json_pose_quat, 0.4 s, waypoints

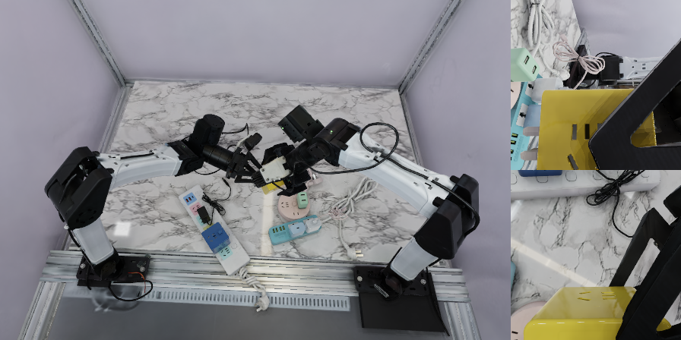R 225 -58 192, -4 51 -86, 85 47 25, 87. L 231 -22 187, -32 -92 -23, -19 -17 97, 58. Camera -114 -29 872, 47 3 -88, 4 -100 -1
{"right": {"position": [0.225, -0.058, 0.192], "rotation": [0.144, -0.462, -0.846, -0.224], "gripper": 0.087}, "left": {"position": [0.231, -0.022, 0.187], "rotation": [0.618, 0.763, -0.176, -0.068], "gripper": 0.058}}

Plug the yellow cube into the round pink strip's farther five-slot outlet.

{"right": {"position": [0.225, -0.057, 0.193], "rotation": [0.144, -0.461, -0.846, -0.227], "gripper": 0.083}, "left": {"gripper": 0.018}}
